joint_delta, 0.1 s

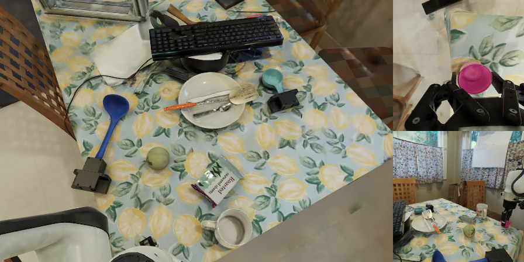R joints -1 14 -14 -152 17 167 -10, 394 -135 26, 0 0 -100, 34 94 0, 62. Camera 462 -176 717, 34 29 -89, 66 -75 0

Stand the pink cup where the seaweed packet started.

R502511499509501497500459
